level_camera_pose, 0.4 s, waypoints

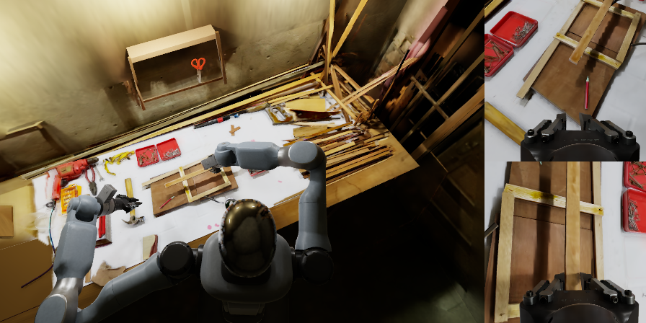R -169 1249 636, -34 91 24, -41 -38 83, 23. L -474 1192 434, 31 87 39, 78 1 -63, 21. Camera 1345, 0 88 48, 100 0 0
R458812409466591524459462583023 L381798359531587539578501437021

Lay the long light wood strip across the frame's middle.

R456825409467591525459463583000 L381798359531586539578500437022
